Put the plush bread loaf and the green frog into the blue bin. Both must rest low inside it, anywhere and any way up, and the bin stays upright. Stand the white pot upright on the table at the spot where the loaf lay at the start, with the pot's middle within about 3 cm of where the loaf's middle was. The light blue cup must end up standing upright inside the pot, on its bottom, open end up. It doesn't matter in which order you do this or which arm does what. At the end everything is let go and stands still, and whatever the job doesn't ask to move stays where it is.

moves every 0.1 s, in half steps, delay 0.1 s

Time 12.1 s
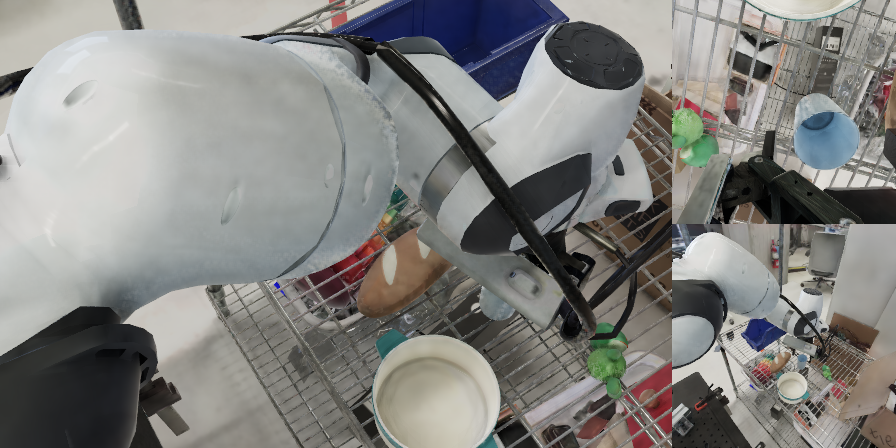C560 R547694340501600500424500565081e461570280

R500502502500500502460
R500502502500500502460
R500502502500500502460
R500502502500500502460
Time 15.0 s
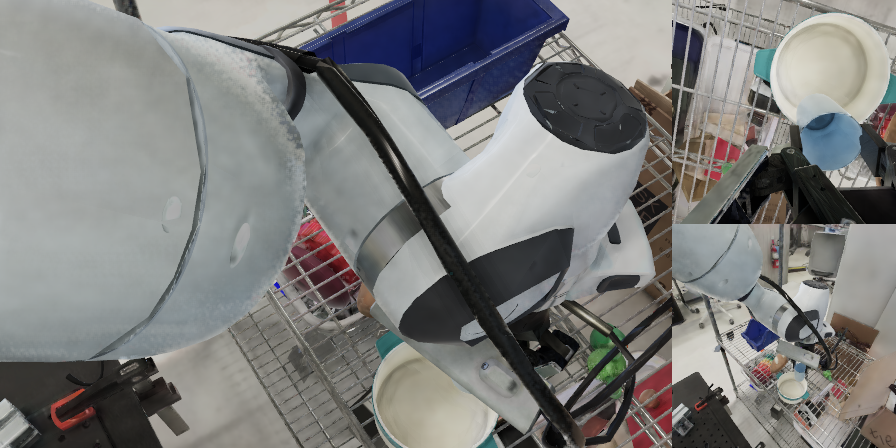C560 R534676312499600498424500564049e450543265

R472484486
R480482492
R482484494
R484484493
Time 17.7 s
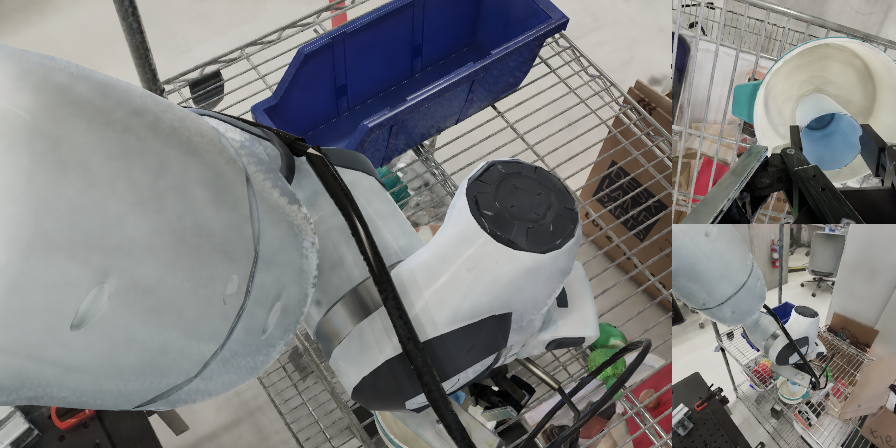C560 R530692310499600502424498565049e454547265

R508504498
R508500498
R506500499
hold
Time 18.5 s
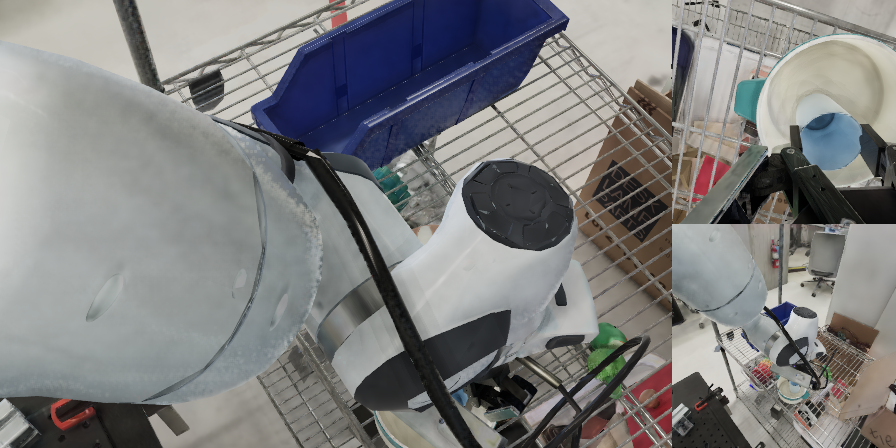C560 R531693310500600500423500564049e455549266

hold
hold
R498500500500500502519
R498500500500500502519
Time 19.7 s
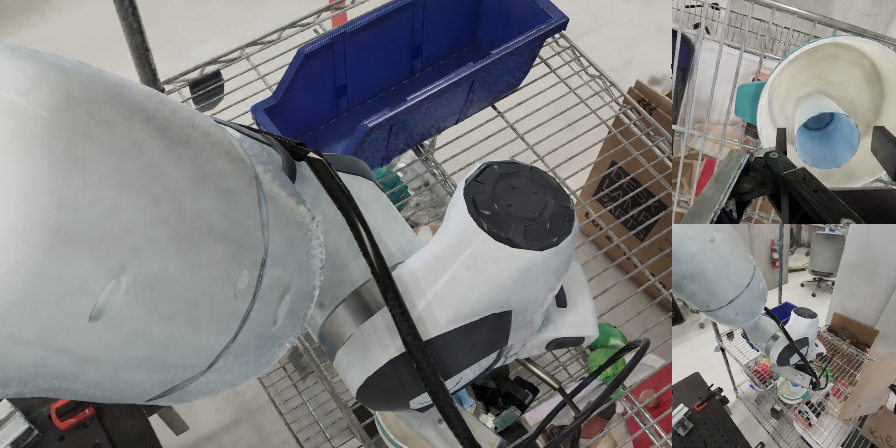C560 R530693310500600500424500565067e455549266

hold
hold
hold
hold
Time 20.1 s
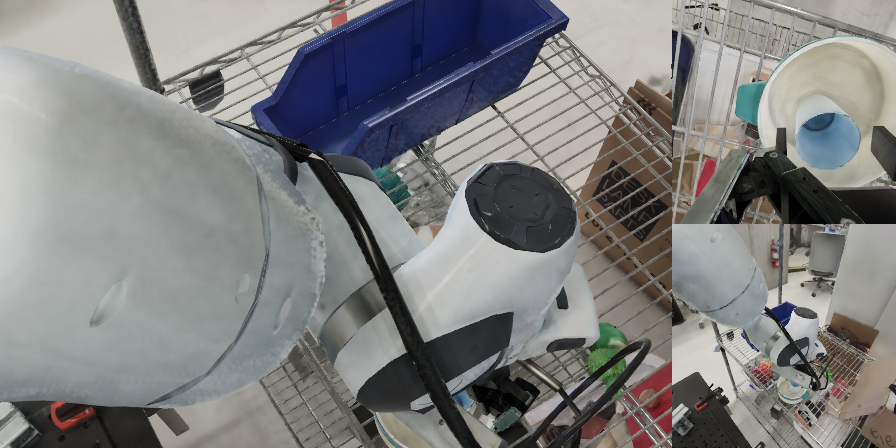C560 R530693310500600500424500565067e455549266

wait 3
R502480501502496500500
R505462503505492497500
R531436509513484495500
R553416514519476492500
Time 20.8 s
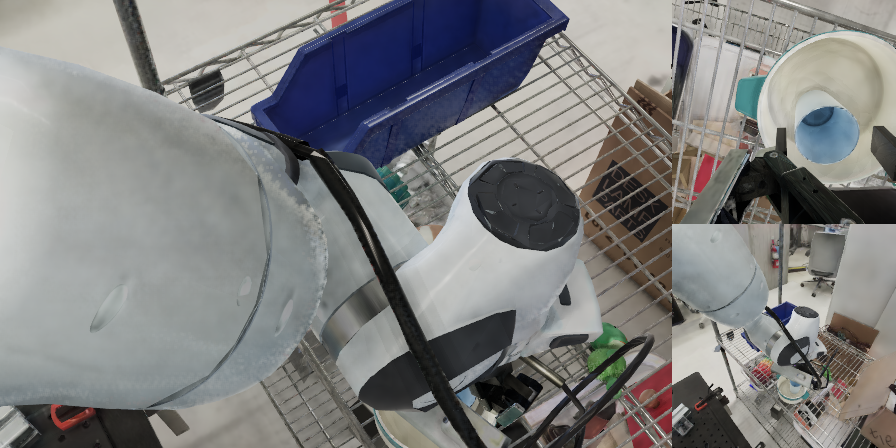C560 R531692311500600501423499564067e455549266

R596422525522472489500
R627438532524470486500
R649470541524470486500
R662502553524468486500
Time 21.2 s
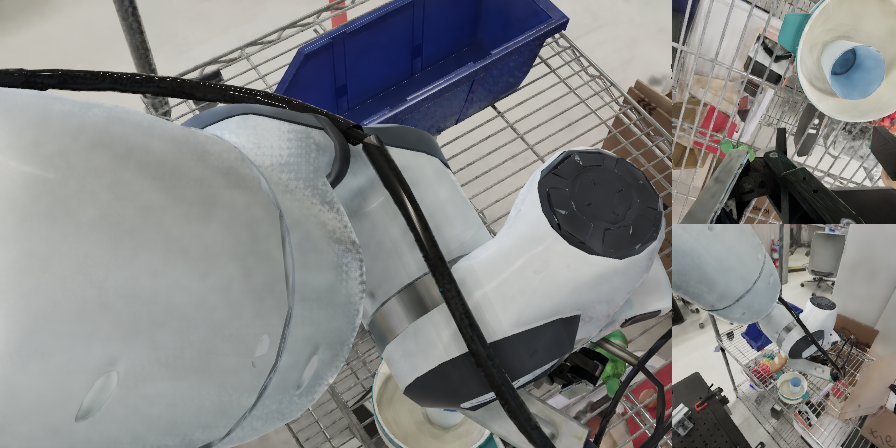C560 R545680314505599513415498552067e457549260

R656530554524472486500
R649546556522474489500
R618548547516480490505
R592540540513484493505
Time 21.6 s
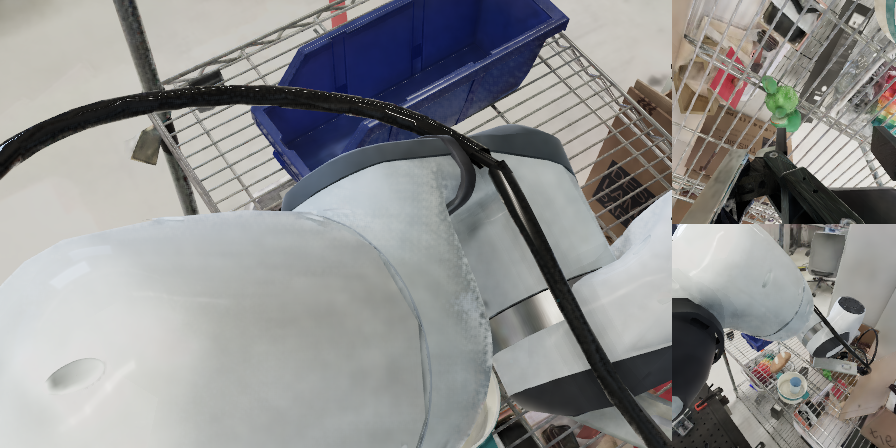C560 R565681319509597524408499540068e466561257

R559526532509490494500
R535514525505494497500
R519504518
R509500512
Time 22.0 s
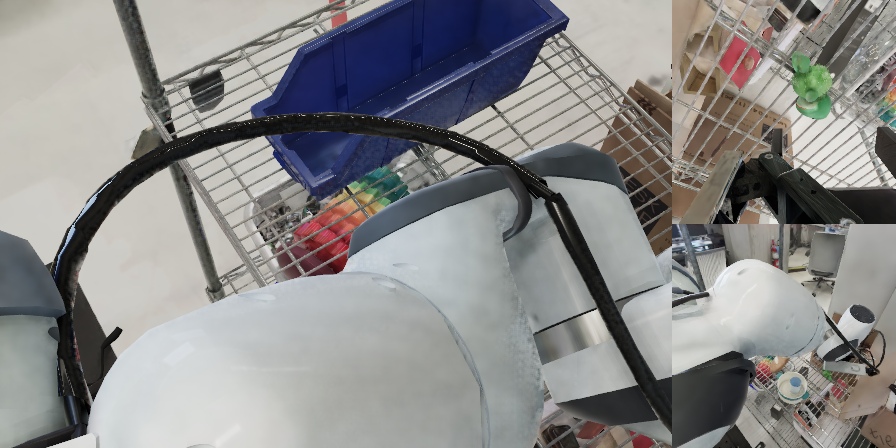C560 R574685322510595528406499535072e471572257

R504500509
R502502508
R502504508
R501504506
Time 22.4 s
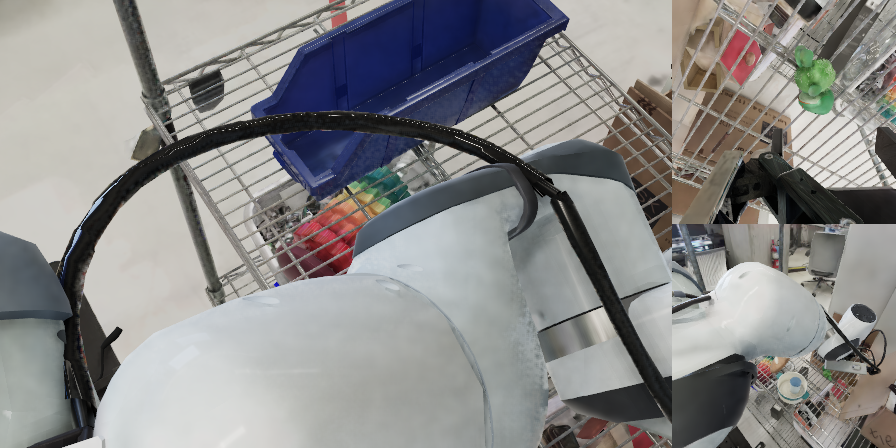C560 R575684323510595529406499535072e471573257

R501502504
hold
hold
hold
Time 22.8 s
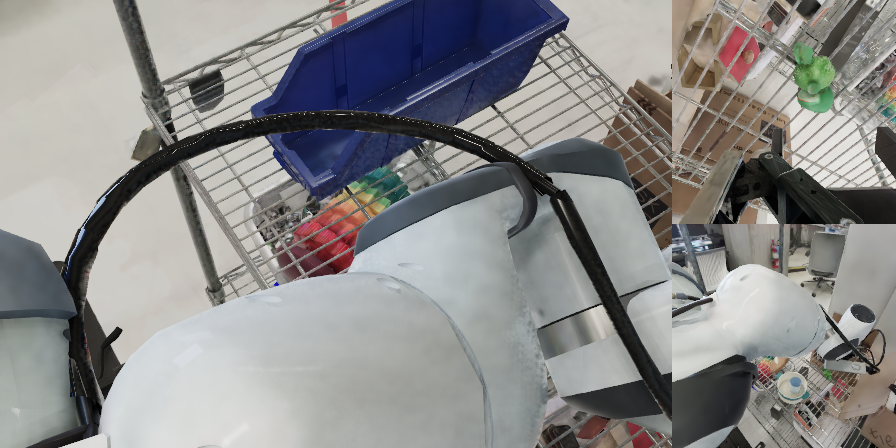C560 R575685324510595529406499534072e471573258

hold
hold
hold
hold
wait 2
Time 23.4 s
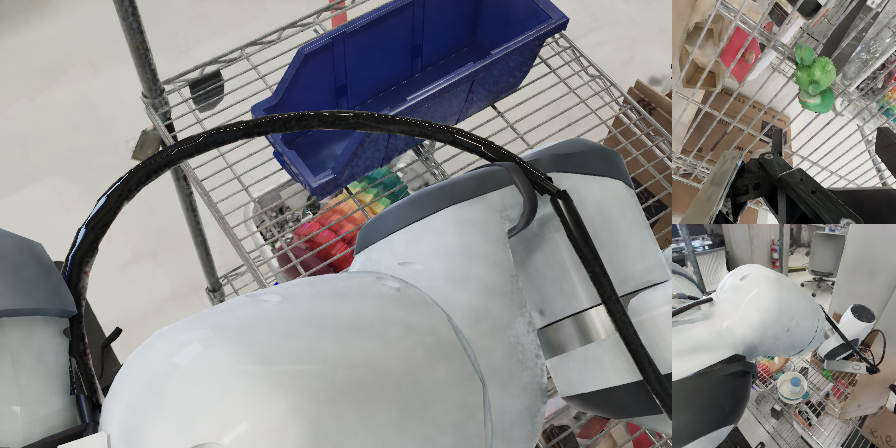C560 R575685324510595529406499534072e471573258

hold
R502518500
R504538501
R507568503
R512592506
R514598507
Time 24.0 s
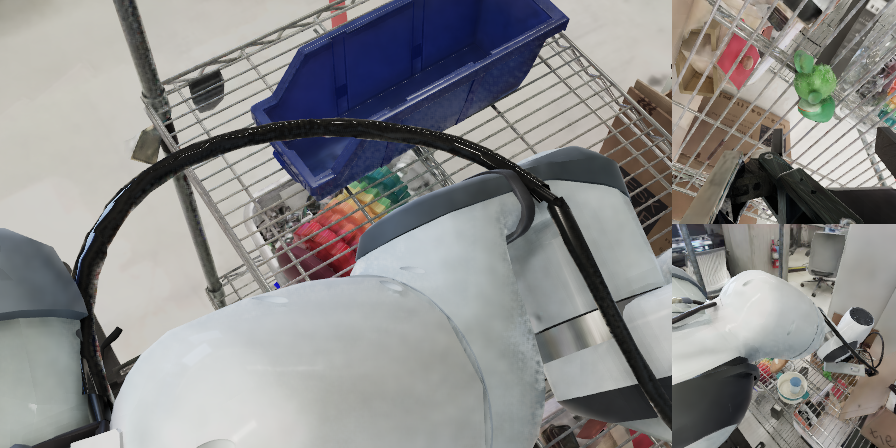C560 R574689323509596528406499534072e472576259

R516598507
R511578504503502493500
R506560501503502493500
R506536501503502493500
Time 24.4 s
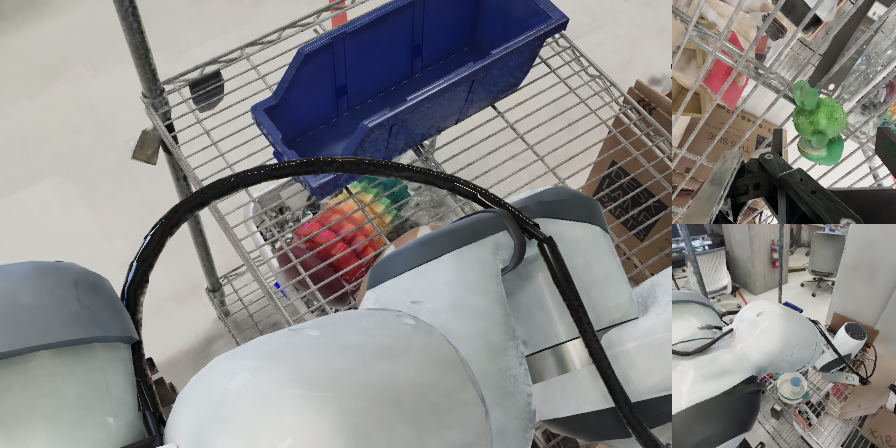C560 R574702323508596528406498534072e473584260

R509516502503502493500
R511504504503500495500
R511500504
R509500504
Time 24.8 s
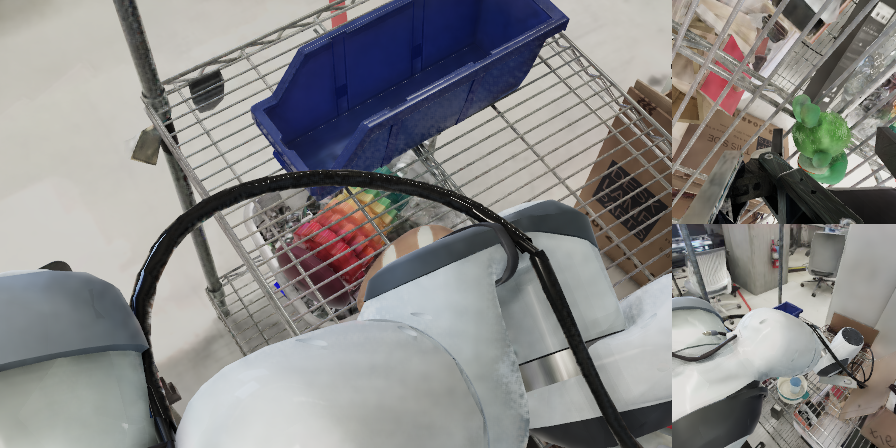C560 R573706323509596528406498534072e474587260

R507502503
R507504503
R505504503
R502502501
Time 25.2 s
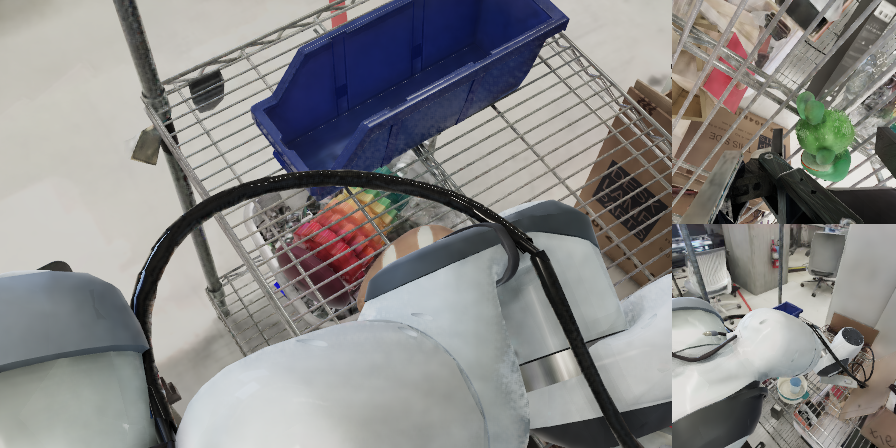C560 R574706323510595528406499534072e474587260

R502500501
hold
hold
hold
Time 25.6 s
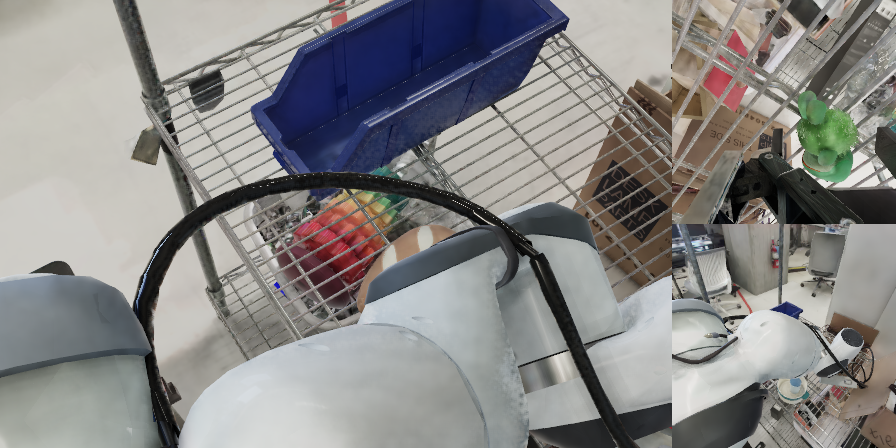C560 R574706324510595529406499534072e474588260

hold
hold
hold
hold
R498500500498500500460
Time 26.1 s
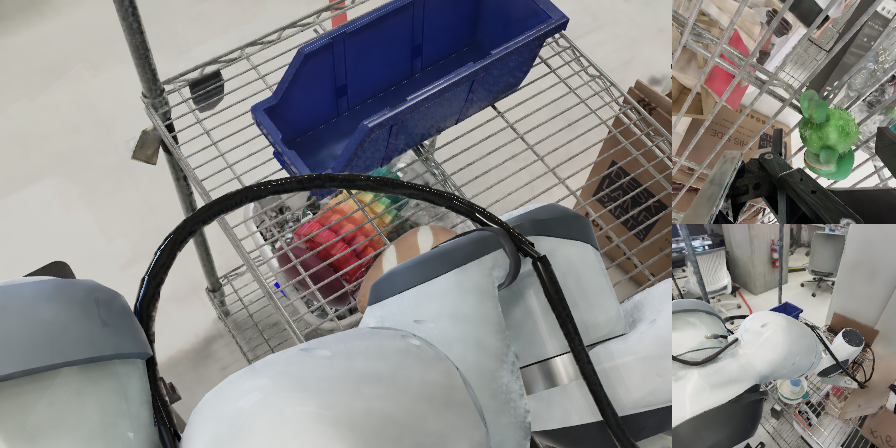C560 R575706323510595530406499534072e474588260

R498500500498502500460
R498500500498502500460
R498500500498502500460
R498500500498502500460
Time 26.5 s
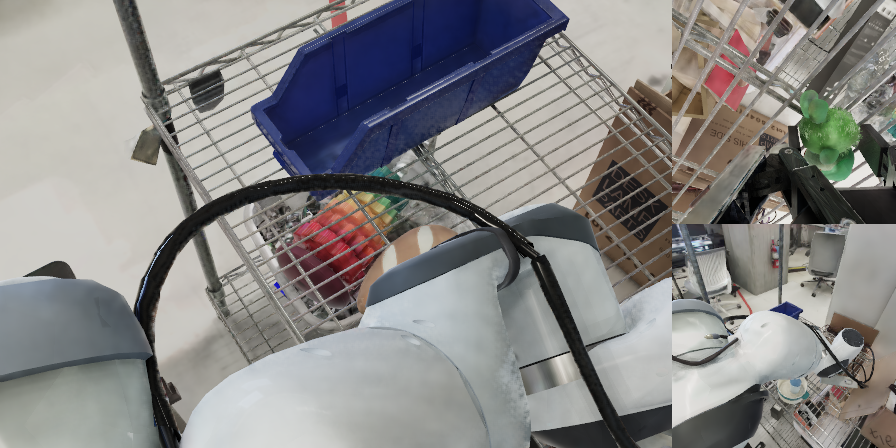C560 R575706323510595529406500534051e474588260

R498500500498502500460
R498500500498502500468
R498500499498502500468
R500500498500502500468
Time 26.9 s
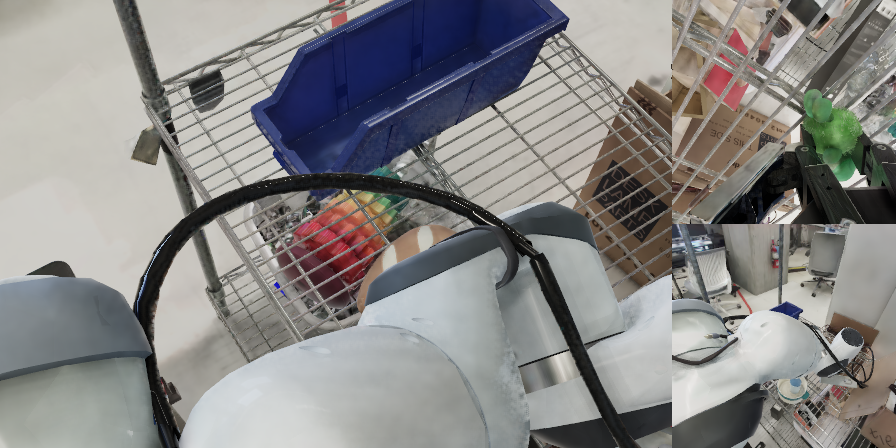C560 R574706324510595529406500534032e474588260

R501500496
R501500496
R501500496
hold
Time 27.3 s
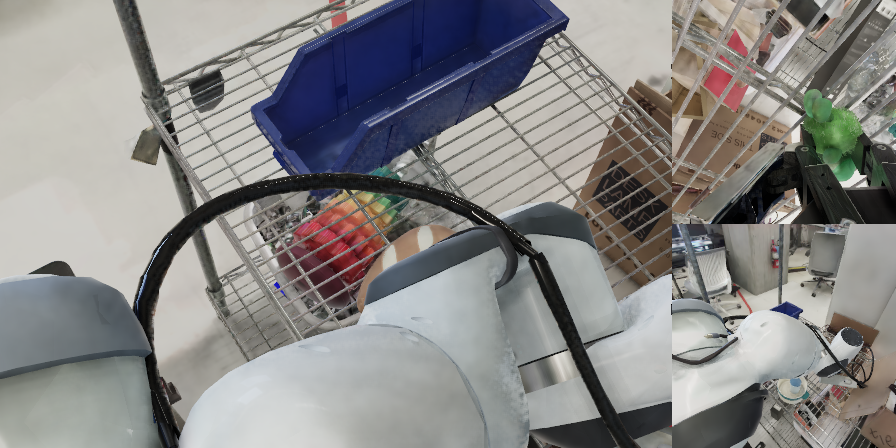C560 R574706324510595529406499535032e474588260

hold
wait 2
R498478500500496498490
R498458500499494496490
R496412501496488493490
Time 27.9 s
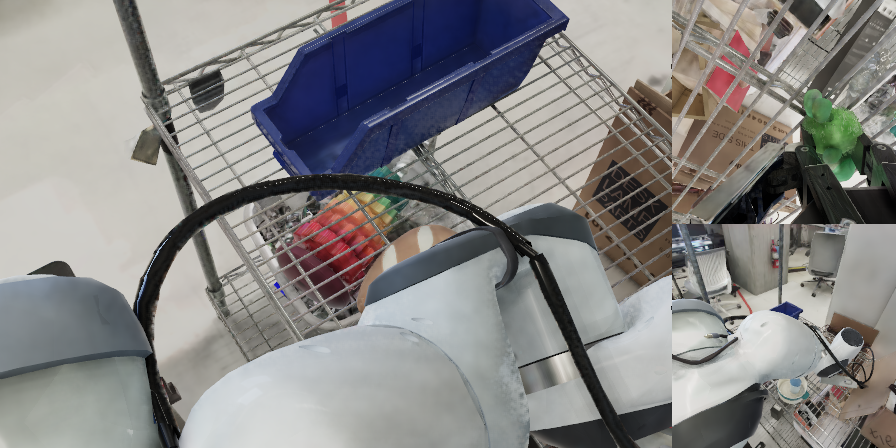C560 R575706323511595529406500535032e474588260

R494372499494482491490
R481334508493474487490
R467314518491468486490
R441322545486462485490
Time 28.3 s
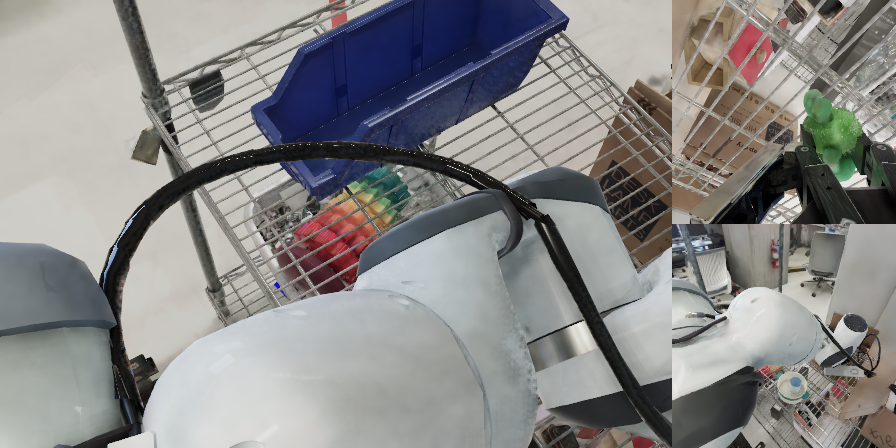C560 R578690325516594529405507530032e472578260

R419338568484458485490
R398382600482458486490
R386418621482460486490
R383458634483462488490
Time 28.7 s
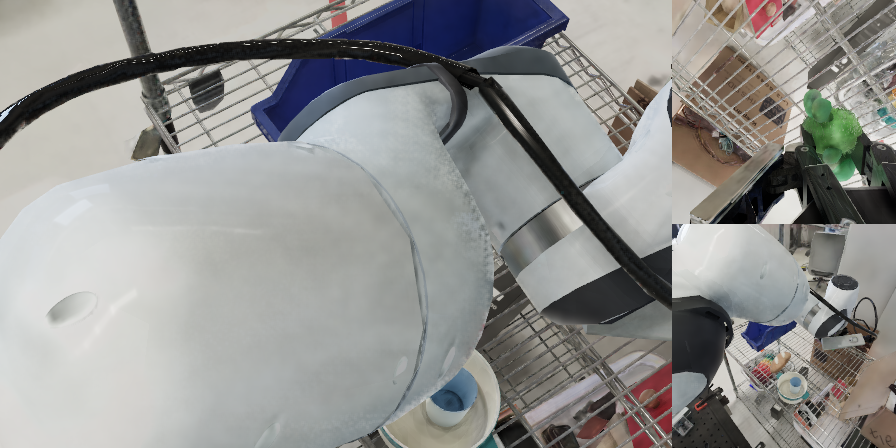C560 R571666339521594527402518512032e465562263

R389482639485468487490
R399496639486472485490
R409500638486474485490
R413502639486474483490
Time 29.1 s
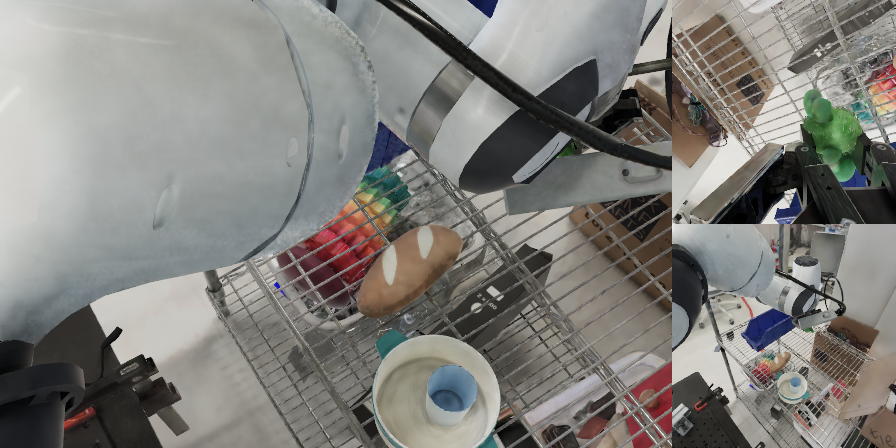C560 R554663362522594525403525494032e458558273

R419502644486474483490
R424506651488474482490
R430512656488476484490
R439522646487478487490
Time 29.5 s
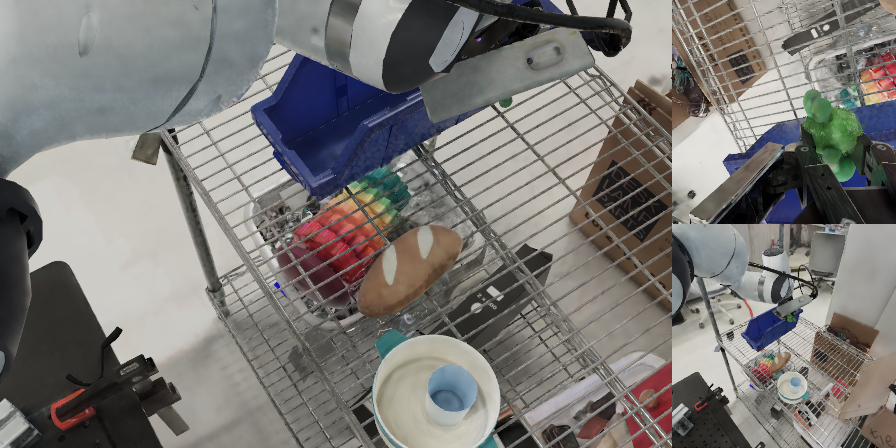C560 R541662382526594523407531481032e452558284

R449526633487480487490
R471524603489486488490
R487520577492490492490
R506514542495494495490
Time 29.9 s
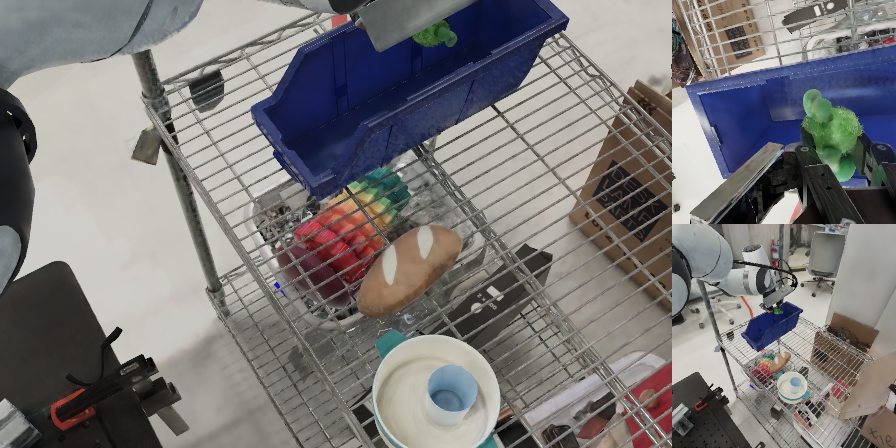C560 R527665404530593522412536468032e447566296

R517510519495498497490
R521506503
R518504500
R512504499
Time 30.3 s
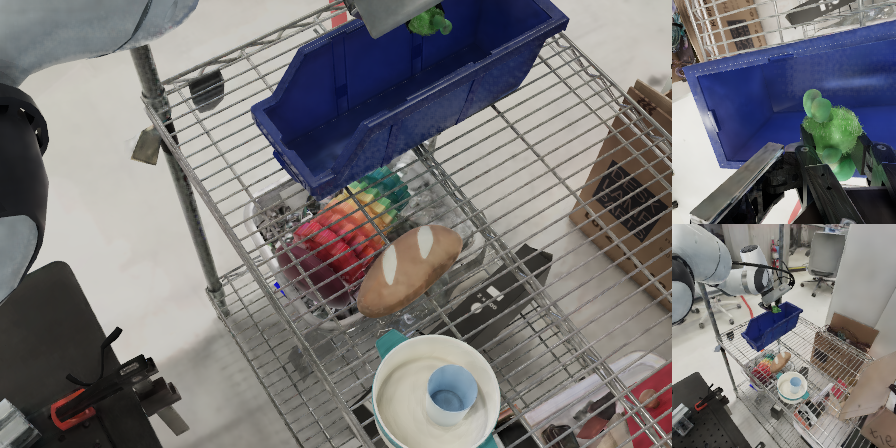C560 R527666408531593522413537467032e446570298

R510504500
R506506501
R503504503
R499504504
